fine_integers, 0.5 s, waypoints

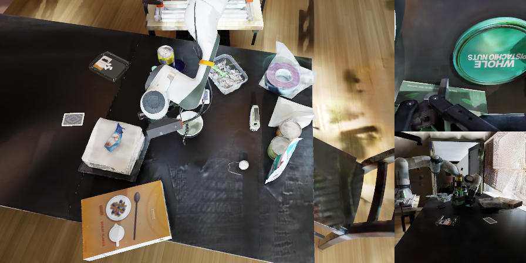R 613 -213 14, -44 -14 -89, 34 -94 -2, 88. Camera 1186 -33 950, -46 0 -89, -1 100 0
61272,-21291,1396,29494,5229,-7239,8780

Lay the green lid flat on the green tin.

62942,-21345,475,29271,5308,-7053,8737
